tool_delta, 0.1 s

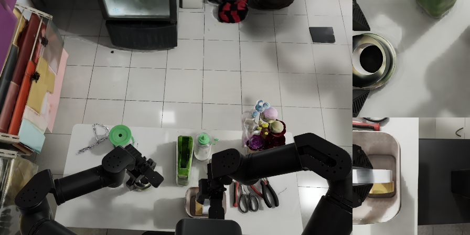R 99 1134 163, -1 99 -12, -100 -1 3, 24. L -163 1229 273, 0 100 1, -67 1 -74, 95. Camera 1262, -1 91 41, 100 2 0

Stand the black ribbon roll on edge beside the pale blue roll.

R498501531501501500486 L500501506500500500470
